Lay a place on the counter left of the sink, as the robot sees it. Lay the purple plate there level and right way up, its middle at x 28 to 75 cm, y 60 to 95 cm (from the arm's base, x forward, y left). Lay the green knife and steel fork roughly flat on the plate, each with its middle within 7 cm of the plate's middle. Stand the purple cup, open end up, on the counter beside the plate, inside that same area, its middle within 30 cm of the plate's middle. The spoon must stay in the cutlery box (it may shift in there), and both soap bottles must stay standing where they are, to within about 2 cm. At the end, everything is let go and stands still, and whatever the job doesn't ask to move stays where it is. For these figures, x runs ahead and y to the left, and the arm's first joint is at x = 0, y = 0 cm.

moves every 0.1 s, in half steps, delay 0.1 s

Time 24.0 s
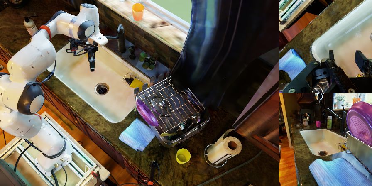C562 R444777435490593465485533593043e393696356

R648502429478570491500
R651504432477568492500
R657506435477568492500
R661510434476566496500
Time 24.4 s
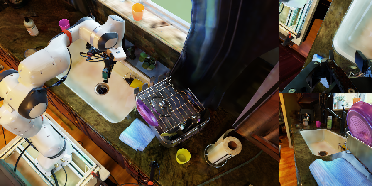C562 R465776417478591465525540588043e399696356

R664512433474562500500
R666516432472558503500
R668520433471554507500
R661524439471546512500
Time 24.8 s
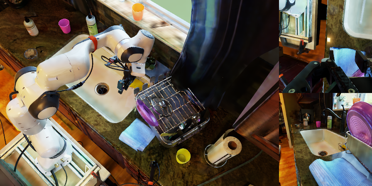C562 R487776399464588469556547568043e412700359

R656528447472540514500
R637530465475530513500
R622532480479522513500
R595532502484514511500
